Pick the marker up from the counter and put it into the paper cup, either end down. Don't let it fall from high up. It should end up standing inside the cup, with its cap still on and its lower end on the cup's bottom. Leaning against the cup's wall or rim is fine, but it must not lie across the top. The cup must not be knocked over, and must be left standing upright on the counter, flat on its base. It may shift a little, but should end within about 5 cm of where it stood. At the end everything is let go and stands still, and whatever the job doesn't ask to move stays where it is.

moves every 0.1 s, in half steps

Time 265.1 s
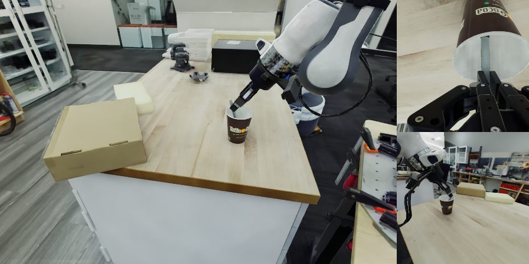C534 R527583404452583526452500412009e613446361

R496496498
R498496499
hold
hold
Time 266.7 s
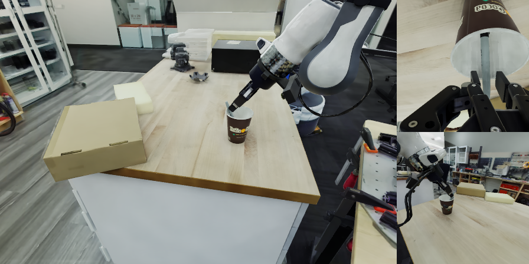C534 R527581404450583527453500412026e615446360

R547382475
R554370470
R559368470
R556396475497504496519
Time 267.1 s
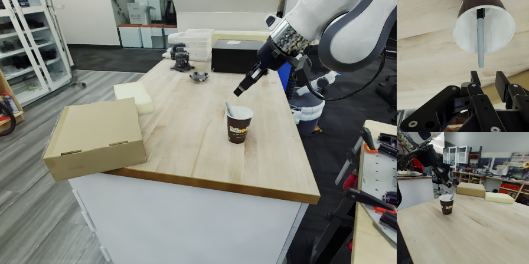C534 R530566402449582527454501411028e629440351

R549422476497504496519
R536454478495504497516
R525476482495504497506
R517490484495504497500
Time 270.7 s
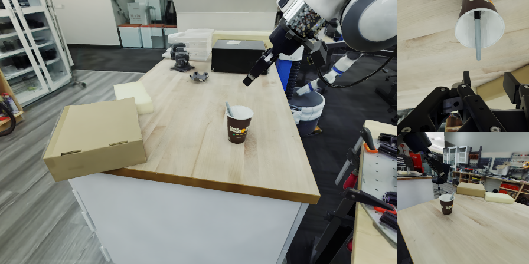C534 R535558399451583526452500412045e643437343

done
